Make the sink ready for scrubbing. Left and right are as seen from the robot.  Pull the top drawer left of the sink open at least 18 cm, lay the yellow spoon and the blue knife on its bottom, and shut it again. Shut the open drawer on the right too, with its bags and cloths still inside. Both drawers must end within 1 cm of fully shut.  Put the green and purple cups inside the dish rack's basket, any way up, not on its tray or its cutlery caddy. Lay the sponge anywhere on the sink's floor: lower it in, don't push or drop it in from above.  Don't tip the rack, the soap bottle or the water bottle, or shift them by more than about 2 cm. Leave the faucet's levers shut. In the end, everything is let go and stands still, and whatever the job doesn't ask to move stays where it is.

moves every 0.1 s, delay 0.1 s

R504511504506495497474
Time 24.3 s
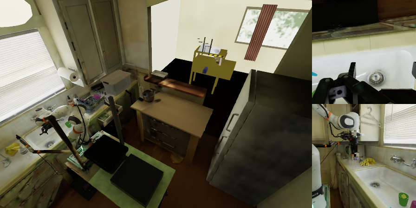C540 R187847525498600493443493418088e303753507

R509522508512490495474
R516541514522479489476
R521556519529471486487
R523565520532464482500
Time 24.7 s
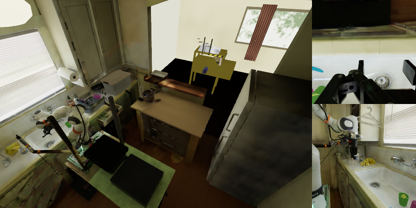C540 R191856528508599511457513411062e299752506

R524568520532460479500
R522565517530458476500
R520563514528457475500
R517558506525457474500
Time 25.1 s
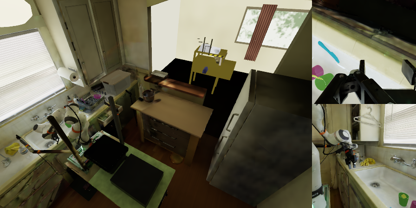C540 R201876533518585549504549413062e286749506

R515556498522456474500
R512551487519456473500
R511546480518456472500
R507538470516455473500
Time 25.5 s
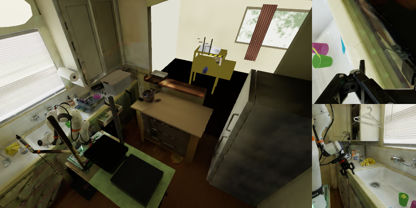C540 R207890533509566575557558442062e264749511

R501533461513455473500
R494529450511454473500
R489525443510452473500
R482526437507451471500
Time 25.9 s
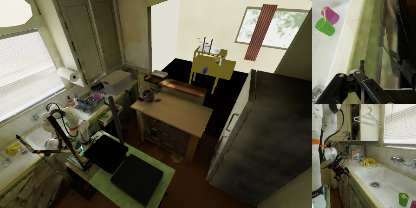C540 R207899521487557581590541485062e241754518

R477528435504452470500
R471533433500452469500
R466536433497453468500
R464541430491454469500
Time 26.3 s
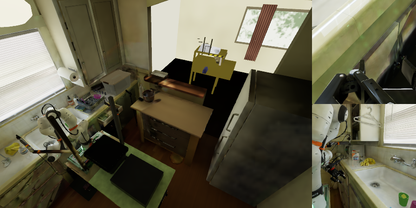C540 R200908502467565569593512534062e228762518

R463545429486455469500
R464544427481455472500
R465543427477454474500
R468538422474454480500
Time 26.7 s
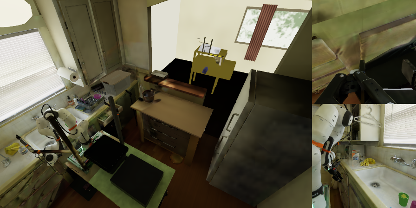C540 R189920479462585537568499573062e220768524

R472534418471454484500
R475528413470458491500
R477523410469461496500
R473519408471471501500
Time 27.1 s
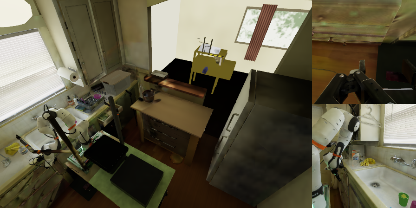C540 R181927455464593492530519593062e211780532

R469516408473479505500
R458514411478494506500
R450512413481506507500
R443510420486517507500
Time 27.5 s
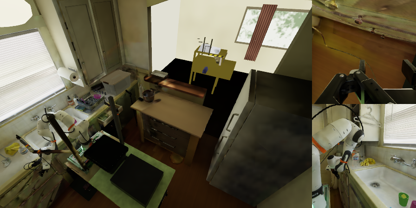C540 R169931432461586467515541590062e201796533

R439508429490524508500
R446506445493524507500
R454504459495523505500
R464503475496518503500
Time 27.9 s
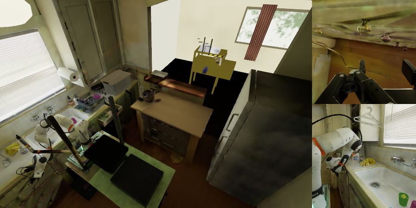C540 R153933415447580470530550581062e196809525

R472502486497515502500
R478502492498512501500
R483502495499510501500
R489501496500508501500
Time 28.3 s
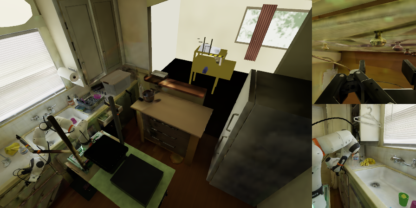C540 R147934412443578474537553576062e195813520

R493500497500506501500
R495499497500504500500
R496498498500504500500
R496498499500503500500
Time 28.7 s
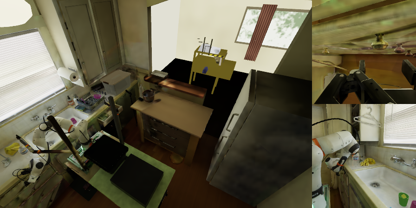C540 R146934412442578476539553575062e195814520

R497498499500503500500
R497499498
R498499499
hold
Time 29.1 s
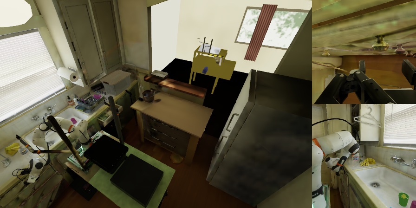C540 R145934411442578477541553574062e195814519

hold
hold
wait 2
R493502504499502505500
R487504508497504509500
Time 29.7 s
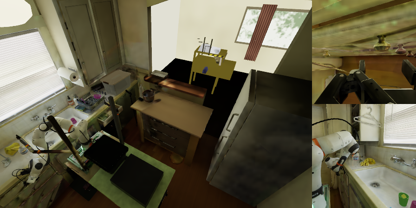C540 R144934412441577478542553574062e195814518

R480509506496504511500
R478516504495503511500
R480518499496502508500
R482518495497500505500
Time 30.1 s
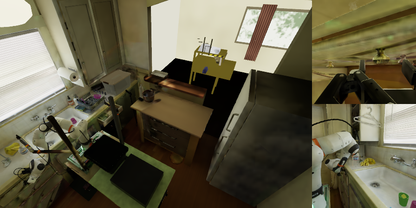C540 R139936414433571479540559570062e194816518

R486514493498499503500
R489510492499499503500
R493507493499498502500
R496505494499497502500
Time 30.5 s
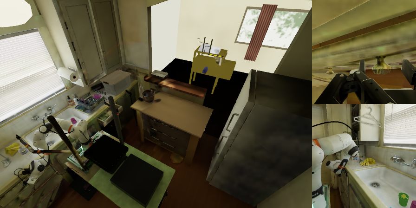C540 R135939414431570480541560569062e194820517

R498504496499497502500
R499503497499497502500
R499503498499497502500
R499503498499497502500
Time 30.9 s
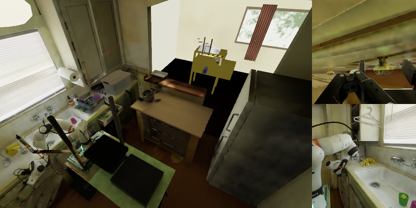C540 R135939413431569480540560569062e194820516

R500503498
R501502498
R501501497
R501500498
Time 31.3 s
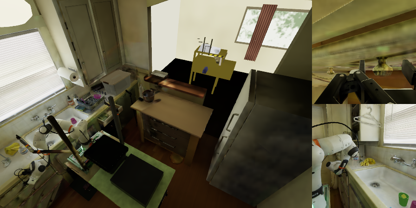C540 R135940413430568478538561569062e194821516

hold
hold
hold
R500499500500500500460
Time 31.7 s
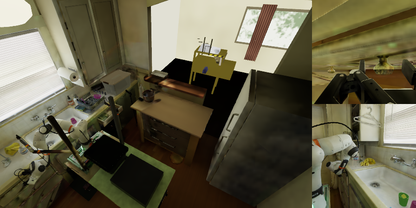C540 R135940413431568477538561569062e194821516

R500499500500500500460
R500499500500500500460
R500499500500500500460
R500499500500500500461
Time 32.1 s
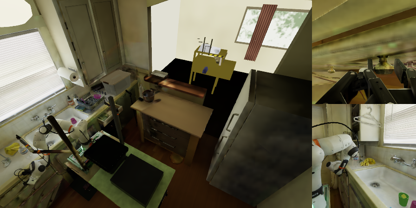C540 R135940412430568477538562569029e194821516

R501501502501500499471
R501501502501500499471
R501501502501500499471
R501501502
R501501502
R501501502
R501501502
R501501502
R501501502
R501501502
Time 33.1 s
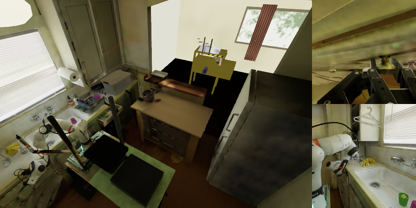C540 R135940412431568477538562569030e194821516

R501501502
R513501496500499498490
R525501490499497496490
R541501482498495494490
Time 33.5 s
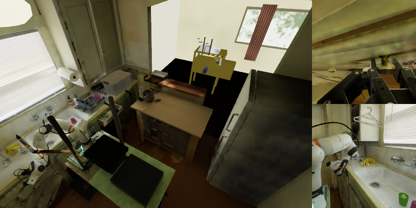C540 R135940412431569477538561569030e194820515

R555501475496493491490
R565501469495492490490
R570501467495491489490
R572501466494492489490
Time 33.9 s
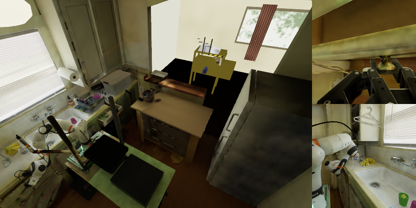C540 R147940405438573471538560570030e194819513

R571501466494492489490
R569501467493492489490
R568501468493492489490
R567501468493493489490
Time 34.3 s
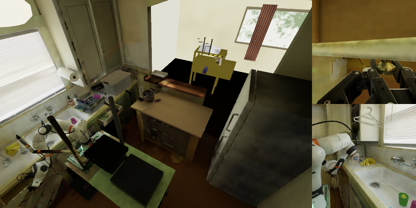C540 R163940396448577463537560571030e195818510

R567501468493493489490
R562501470493494490490
R558501472493494490490
R549501477494496492490
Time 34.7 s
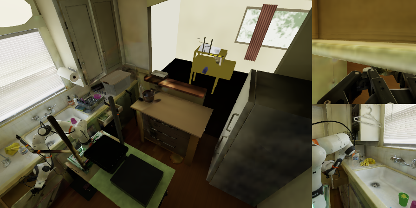C540 R177940388456579456536560571030e196819507

R540501481494497493490
R531501486495498494490
R526501489495499495490
R520501491496499495490
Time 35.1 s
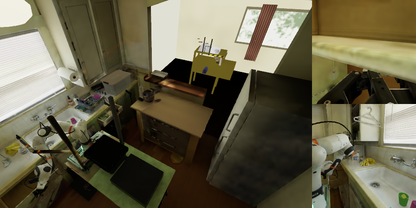C540 R184940385460579454536560571030e196819505

R518501493496500496490
R517501493496500496490
R516501493496500496490
R516501493496500496490
R516501493496500496490
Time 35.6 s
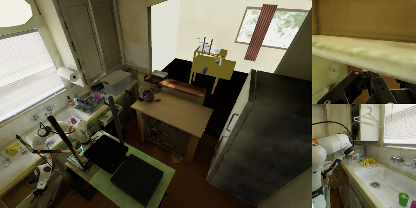C540 R184940384461579453536560571030e196820505

R515501494496500497490
R513501495497500497490
R510501497497500498490
R506501499
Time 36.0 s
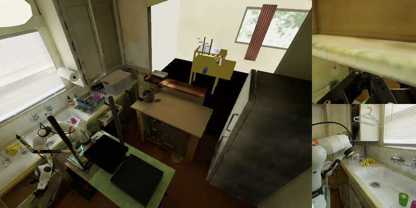C540 R188940383463579451537561570030e196821505

R502501501
R500501502
R499501502
R499501503
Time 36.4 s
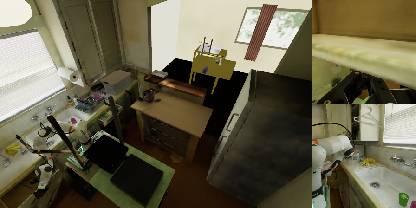C540 R188940382464579450538562569030e195822506

R499501503
R499501503
R499501503
R499501503
R499501503
R499501503
R499501503501500501533
R499501503501500501533
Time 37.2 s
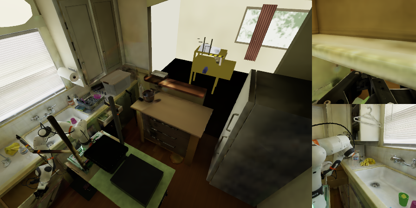C540 R188940382464579450538562569030e195823506

R499501503501500501533
R493499501501500502524
R488495500501500503515
R487493498500500504505
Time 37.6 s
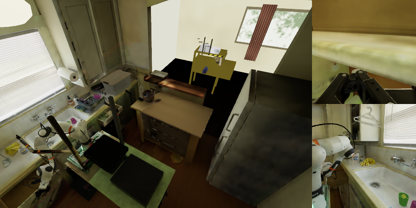C540 R191942383466580450540560569063e195824506

R488493497500500504500
R491493497501500503500
R494494497
R497496498
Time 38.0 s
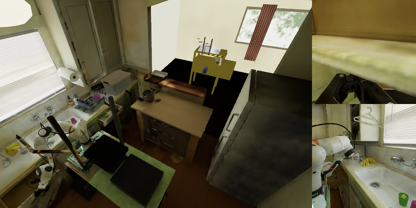C540 R188941383464579450539561569063e195823506

R500498498
hold
R501502500
R500502501
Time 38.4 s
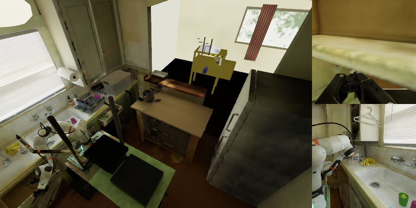C540 R188940382463578450538562569063e195822506

R500502502
R504492508
R509482513
R513476515498502495500
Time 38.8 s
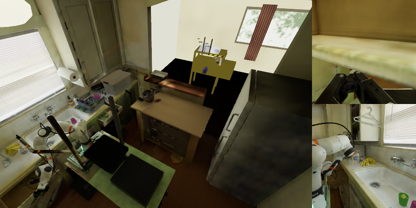C540 R189939383463579451538561569063e195821506

R515473516495505490500
R518472512491511477500
R524473507487516465500
R528473502485520455500
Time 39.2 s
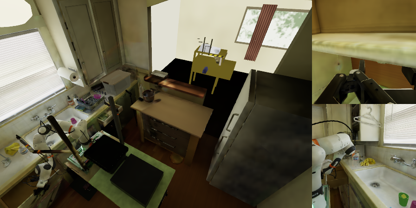C540 R193932385472582449553557562063e195818511

R531473497484522449500
R531473498485522448500
R530472499486521449500
R524469511488517457500
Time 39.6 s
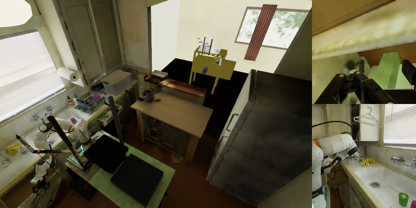C540 R201925385500582442587529540063e194819520

R518467523490513464500
R508462545491508474500
R501456562492505481500
R494451578492503490500
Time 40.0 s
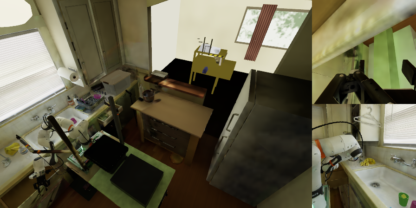C540 R204918394518575436596501528063e196820535

R490447587493501496500
R489447591494501500500
R489450592496500503500
R489454592498501504500
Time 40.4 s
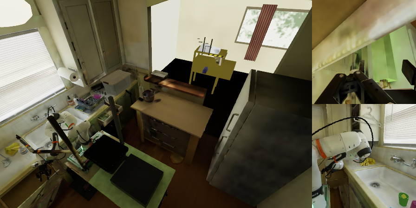C540 R200907419519571432597498525063e206815562

R488455590498502504500
R486457589499505501500
R484458588499508499500
R482460588500514493500
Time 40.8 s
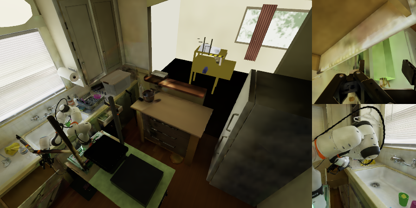C540 R196897446517571432598496520063e230810587

R481462588501519488500
R480466588502525481500
R479469589504529477500
R479474590506531476500
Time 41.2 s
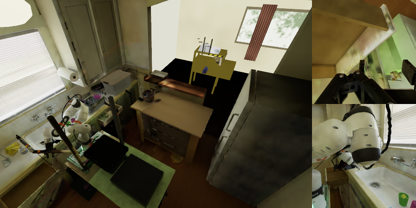C540 R193889474517569430597474497063e258806599

R480478591509532475500
R481483594512529480500
R481487597513525485500
R482490599515520492500
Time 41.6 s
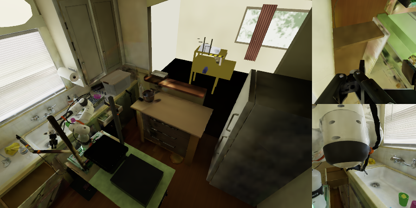C540 R191885500515570430582452468063e280800599

R483492601515515497500
R482495602516512500500
R482497603517510501500
R480499604518509501500
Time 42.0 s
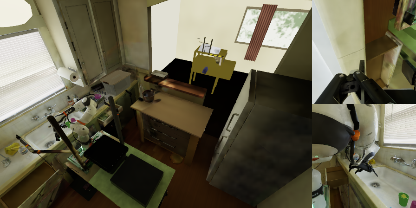C540 R189885528509578438572452451063e291792594

R479501605519509500500
R478504607521510497500
R477507609523511495500
R476511611524514492500
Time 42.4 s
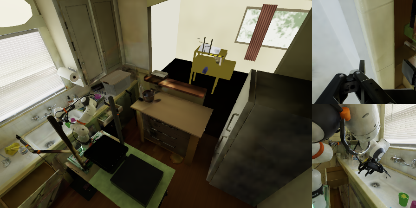C540 R185887554507586449564457436063e291785590

R475512611525516489500
R472513610526520487500
R471512610527522486500
R470512610528524485500
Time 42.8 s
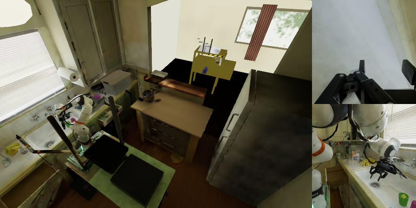C540 R180892582510593465544464418063e280779588

R471511610528526485500
R473511605528527486500
R475511599527528487500
R481510581522524489500
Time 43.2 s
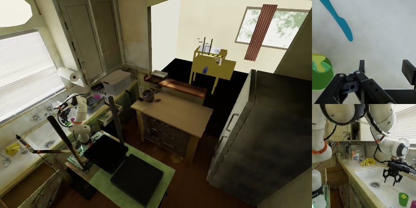C540 R173896610518597485516482403063e263778586

R486510566518519491500
R491510551513515494500
R493512542510512495500
R497513531507509497500
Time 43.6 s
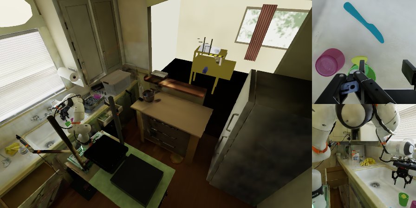C540 R169896624524597496498496400063e254780585

R500513523504505498500
R502513516502503498500
R504512514501502498500
R504511513
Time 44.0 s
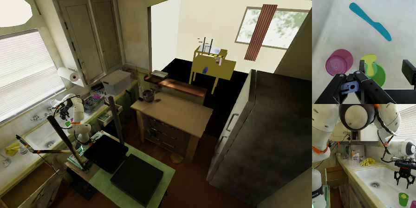C540 R168897627525597497495498400063e251782586

R504511512
R503510510
R501508506
R500504503
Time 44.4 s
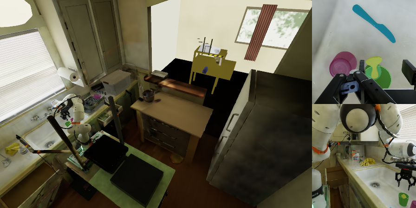C540 R169900630526597498494499400063e251784587

hold
R500497500
R500496499
R500497498
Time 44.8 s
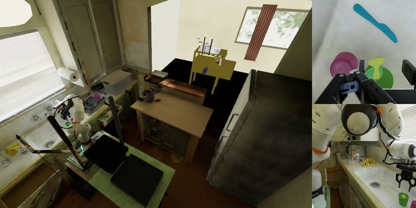C540 R169900631526597497493499400063e251785588

R501497498
R501497498
R502497499
R502498499
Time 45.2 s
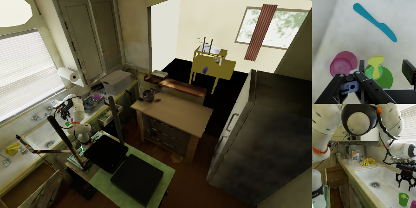C540 R168900630526597498494499400063e251785588

R502498500
R502498499
R502499499
R502499499
R502500498
R502501498
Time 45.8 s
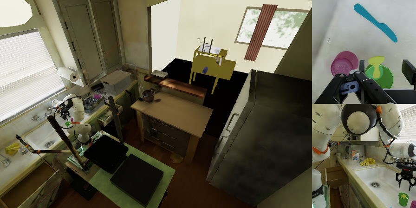C540 R168900630526597498494500400063e251785588

R502501498
hold
hold
R500506502500494501500
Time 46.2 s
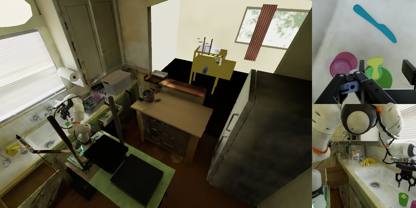C540 R169900630526596498494499400063e251784588

R499511503500487501500
R497523504500482501500
R495533505501480502500
R494537505500484502500
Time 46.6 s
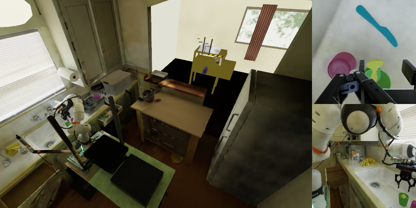C540 R170902630528596501506500400063e251785588

R493539504500488502500
R491533504499492502500
R490528505500495503500
R490521505500496503500
